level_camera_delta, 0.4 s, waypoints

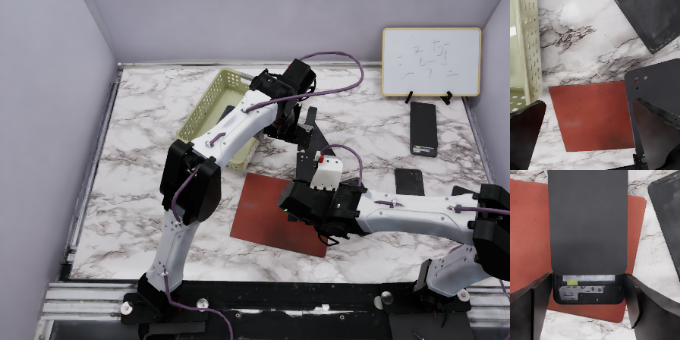R 119 850 367, -1 73 68, 99 8 -7, 75. L 48 808 537, 12 93 35, 96 -2 -29, 92. Camera 940, -2 87 49, 100 2 0

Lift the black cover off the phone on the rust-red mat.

R455520469502514491486 L531527465498493501501
